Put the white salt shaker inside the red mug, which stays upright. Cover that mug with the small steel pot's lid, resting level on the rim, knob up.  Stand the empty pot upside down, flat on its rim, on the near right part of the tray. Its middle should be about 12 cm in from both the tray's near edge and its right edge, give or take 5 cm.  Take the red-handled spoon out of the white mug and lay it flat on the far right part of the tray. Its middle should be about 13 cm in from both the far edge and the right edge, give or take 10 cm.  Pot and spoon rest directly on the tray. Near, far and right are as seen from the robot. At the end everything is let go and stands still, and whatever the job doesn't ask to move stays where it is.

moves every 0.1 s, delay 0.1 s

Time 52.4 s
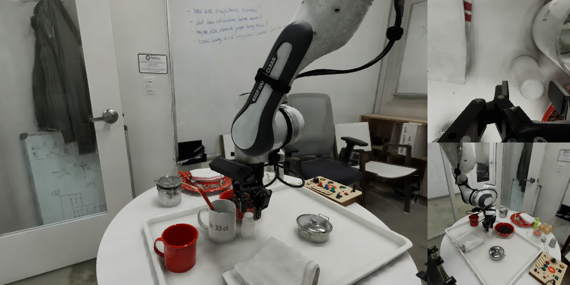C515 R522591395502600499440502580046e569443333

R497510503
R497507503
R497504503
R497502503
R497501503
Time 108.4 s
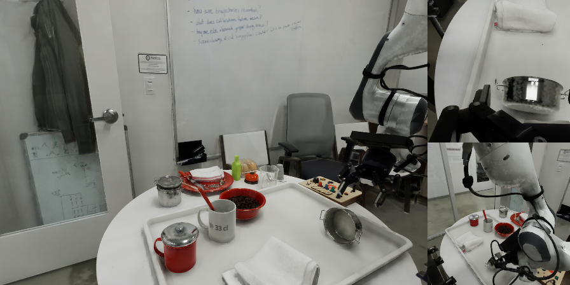C515 R594579389434562456448505585084e611442350

R495515508498509512500
R496515508498510512500
R497515507498510512500
R498515507498509511500
R497513506499507509500
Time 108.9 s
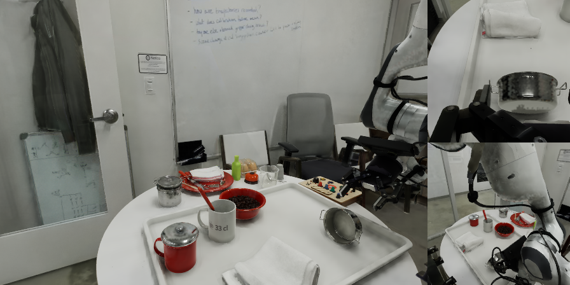C515 R595581390424553462458504590084e616447352

R495511505500504507500
R493509504501502505500
R491508504501501504500
R491508504501501504500
R492508503501501504500
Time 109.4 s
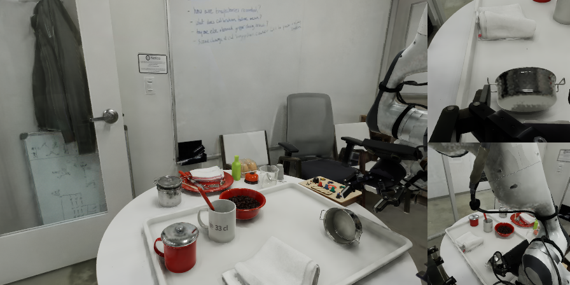C515 R595582391421550464460503592084e619450353

R495508501501501503500
R497507500
R499504500
hold
R501499501
